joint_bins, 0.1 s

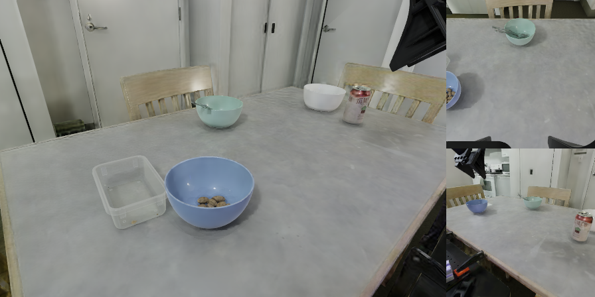R joints 1 71 71 -41 0 0, 333 4 265, 75 0 -66, 1 -100 0, 74. Camera 202 511 323, 66 -59 -47, -65 -76 4

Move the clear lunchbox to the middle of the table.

137 132 126 133 133 130 254
